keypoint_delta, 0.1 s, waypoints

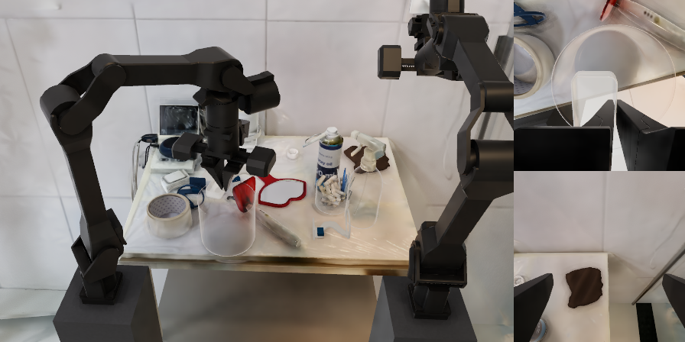R 328 448 952, 3 63 77, 100 0 -4, 86. L -64 594 764, -1 100 0, 95 1 -32, 1. Camera 741, 0 59 81, 100 0 0

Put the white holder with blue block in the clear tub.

R500500500 L500520499496500503504500501
